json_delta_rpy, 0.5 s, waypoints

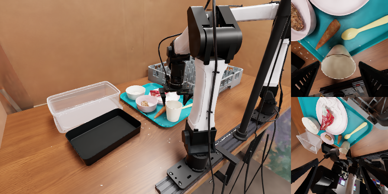R 314 -37 227, 5 55 -83, -82 -46 -35, 93. L 248 115 93, 1 0 -100, -47 -88 0, 93. Camera -173 564 475, 72 -49 -50, -57 -82 -1

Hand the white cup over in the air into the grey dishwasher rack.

{"right": {"position": {"x": 0.2, "y": -0.2, "z": -0.2}, "rotation": {"roll": -0.1, "pitch": 0.0, "yaw": 0.0}}, "left": {"position": {"x": -5.9, "y": 4.9, "z": -20.2}, "rotation": {"roll": 0.5, "pitch": 0.7, "yaw": 0.0}}}
